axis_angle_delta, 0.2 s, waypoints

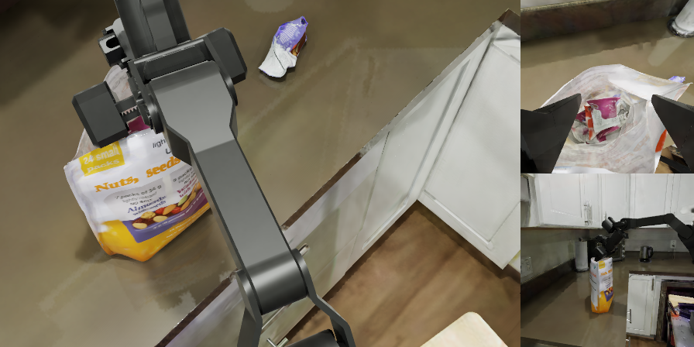R 536 -108 259, 64 -10 -76, -11 -99 4, 86. Camera 60 66 988, 37 -26 -89, -57 -82 0

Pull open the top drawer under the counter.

position: -0.3 -0.2 2.8; rotation: 0.35 -0.69 -0.63 0.6; gripper: 8.6
